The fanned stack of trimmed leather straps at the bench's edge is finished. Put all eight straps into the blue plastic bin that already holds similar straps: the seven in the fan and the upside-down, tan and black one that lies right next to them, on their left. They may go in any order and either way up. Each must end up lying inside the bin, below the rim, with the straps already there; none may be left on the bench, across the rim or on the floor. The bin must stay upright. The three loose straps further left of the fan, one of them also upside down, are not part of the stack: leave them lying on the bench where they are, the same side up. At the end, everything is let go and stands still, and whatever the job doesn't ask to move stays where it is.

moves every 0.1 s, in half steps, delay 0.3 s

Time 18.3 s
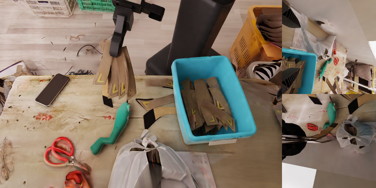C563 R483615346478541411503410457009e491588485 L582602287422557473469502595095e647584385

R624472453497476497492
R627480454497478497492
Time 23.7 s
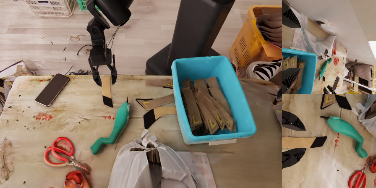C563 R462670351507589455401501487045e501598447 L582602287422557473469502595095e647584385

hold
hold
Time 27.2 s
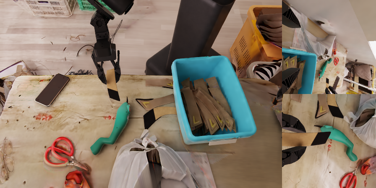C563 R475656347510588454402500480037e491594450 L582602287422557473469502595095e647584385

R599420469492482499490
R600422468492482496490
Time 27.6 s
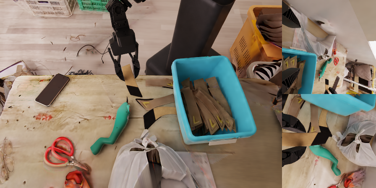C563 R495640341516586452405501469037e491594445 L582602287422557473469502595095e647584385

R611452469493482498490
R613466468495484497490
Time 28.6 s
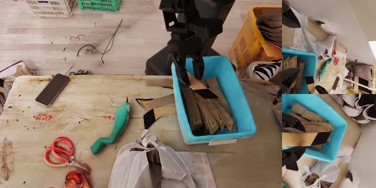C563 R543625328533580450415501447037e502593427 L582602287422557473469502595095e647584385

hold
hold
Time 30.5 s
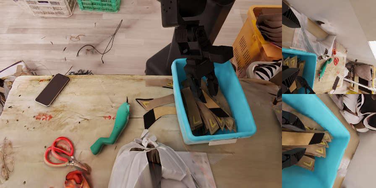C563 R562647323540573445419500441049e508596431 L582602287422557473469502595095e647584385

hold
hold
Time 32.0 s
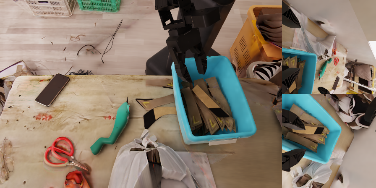C563 R544622329540573445419500441050e492591432 L582602287422557473469502595095e647584385

hold
hold
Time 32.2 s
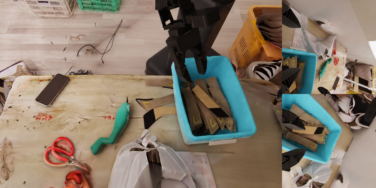C563 R544622329540574445419500441050e492591432 L582602287422557473469502595095e647584385

hold
hold
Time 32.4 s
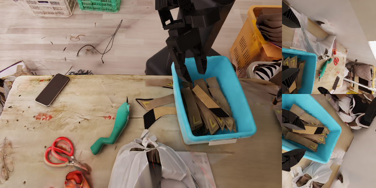C563 R544622329540574445419500441050e492591432 L582602287422557473469502595095e647584385

hold
hold
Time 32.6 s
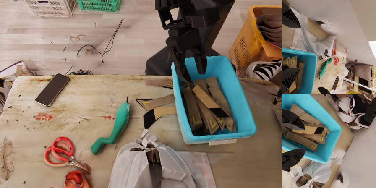C563 R543622329540573445419500441050e492591432 L582602287422557473469502595095e647584385

hold
hold
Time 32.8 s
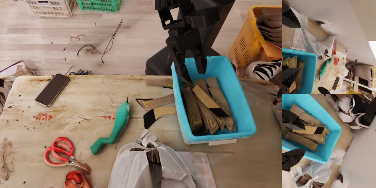C563 R543622329540573445419500441050e492591432 L582602287422557473469502595095e647584385

hold
hold
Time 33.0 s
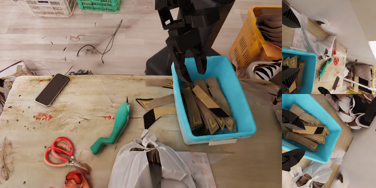C563 R543622329540573445419500441050e492591432 L582602287422557473469502595095e647584385

done
